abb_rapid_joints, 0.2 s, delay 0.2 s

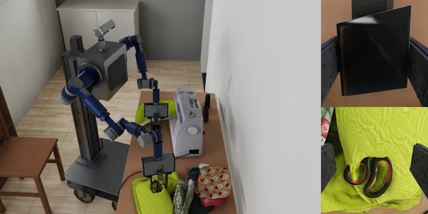R joints -38 81 124 -61 -24 105 21, 554 -522 144, 3 -5 -100, -85 -53 0, 66. L joints -112 -112 154 -89 -12 104 0, 350 -18 71, 7 -21 -98, -94 -33 0, 52. Camera 907 -1476 1309, -28 78 -56, 94 34 0
T_ROB_R: MoveAbsJ [-37.7,80.9,124.1,-60.6,-23.8,105.3,21.2], vmax, fine, tool0;
T_ROB_R: g_MoveTo 66.3;
T_ROB_L: MoveAbsJ [-111.8,-111.5,153.9,-88.9,-11.8,104.1,-0.2], vmax, fine, tool0;
T_ROB_L: g_MoveTo 51.7;

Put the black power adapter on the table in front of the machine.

T_ROB_R: MoveAbsJ [-38.4,81.2,124.0,-61.5,-23.7,105.4,20.9], vmax, fine, tool0;
T_ROB_R: g_MoveTo 66.8;
T_ROB_L: MoveAbsJ [-109.2,-114.7,151.0,-81.8,-7.1,99.1,4.7], vmax, fine, tool0;
T_ROB_L: g_MoveTo 30.4;
